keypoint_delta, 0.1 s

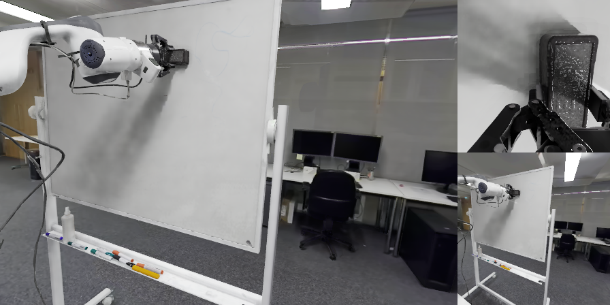R -223 -187 939, 39 -19 90, -6 -98 -18, 50. Camera 713, 1 17 98, 100 -5 0

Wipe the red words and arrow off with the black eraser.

R499546509494468494499545511
